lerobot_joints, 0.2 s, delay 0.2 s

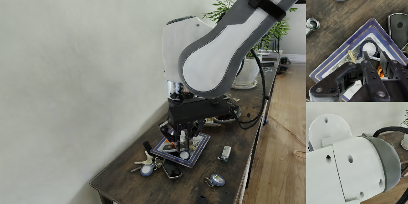R joints -1 28 3 -115 -3 144 45, 606 21 53, 0 1 -100, 67 74 0, 24. Camera 400 420 427, 54 -71 -45, -82 -57 -8
{"j1.pos": -1.5, "j2.pos": 28.2, "j3.pos": 3.3, "j4.pos": -114.8, "j5.pos": -2.8, "j6.pos": 143.9, "j7.pos": 44.9, "grip.pos": 27}

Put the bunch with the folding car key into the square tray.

{"j1.pos": -1.4, "j2.pos": 28.3, "j3.pos": 3.1, "j4.pos": -114.5, "j5.pos": -3.0, "j6.pos": 143.8, "j7.pos": 44.8, "grip.pos": 27}
